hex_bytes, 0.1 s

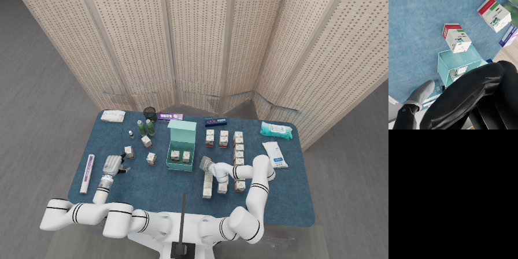R 120 1246 431, 49 82 -30, -64 57 52, 56, tips -23 90 129, -32 141 135, -30 88 80, -45 93 66, -61 88 57. L -367 1104 428, 61 70 36, -4 -42 91, 53, tips -4 84 134, 11 133 144, 18 90 83, 33 90 74, 51 91 69. Camera 1317, 0 86 51, 100 0 0

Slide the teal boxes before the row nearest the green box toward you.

80A80080480080080073C80080080080080080080080080080080080080080080080080080080080080075D800800800800800800800800800800800800800800800
